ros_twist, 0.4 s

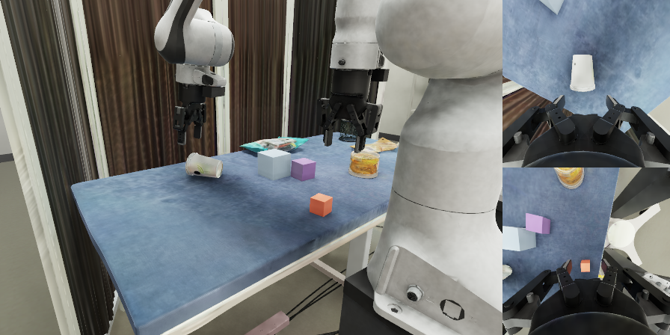R 262 119 147, 3 -1 -100, -97 -23 -3, 63. L 634 329 111, 7 9 -99, -64 77 2, 85. Camera -152 632 302, 79 -52 -32, -55 -84 0

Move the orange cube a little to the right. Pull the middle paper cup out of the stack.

right_twist: {linear: {x: -0.013, y: 0.074, z: -0.087}, angular: {x: 0.01, y: 0.00, z: 0.01}}
right_gripper: {position: 0.063}
left_twist: {linear: {x: 0.005, y: 0.001, z: -0.010}, angular: {x: 0.00, y: 0.00, z: 0.00}}
left_gripper: {position: 0.085}
